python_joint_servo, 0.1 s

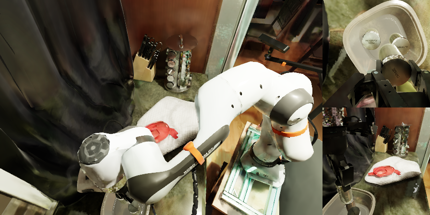R joints 35 23 22 -86 -9 108 -30, 412 536 201, -1 1 -100, -100 6 1, 44. Camera 207 598 880, 35 -53 -78, -84 -55 0
arm.servo_j([0.611, 0.407, 0.376, -1.504, -0.165, 1.892, -0.516])
arm.gripper.move(0.044)

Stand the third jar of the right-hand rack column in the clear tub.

arm.servo_j([0.684, 0.570, 0.360, -1.280, -0.217, 1.815, -0.438])
arm.gripper.move(0.004)
